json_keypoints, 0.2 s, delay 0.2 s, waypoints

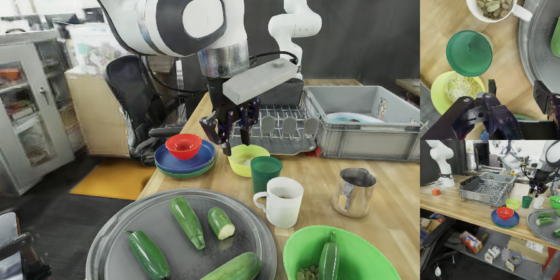R 618 -25 150, 15 -4 -99, -99 7 -15, 48. Camera 291 -353 408, 54 70 -46, 77 -63 -5
{"arm": {"points": [600.6, -20.2, 268.2, 652.1, -27.4, 154.8, 584.7, -22.3, 144.5]}}

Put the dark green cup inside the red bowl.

{"arm": {"points": [632.2, -47.3, 253.6, 679.4, -50.0, 138.3, 612.5, -45.9, 130.5]}}
